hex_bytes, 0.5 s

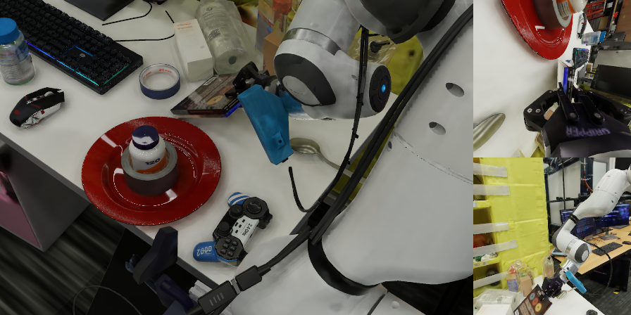R 6 784 791, -63 58 52, -45 -81 38, 21. Camera 875, 1 77 63, 100 -1 0

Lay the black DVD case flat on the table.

7FD7AA82981A7FE8026E5
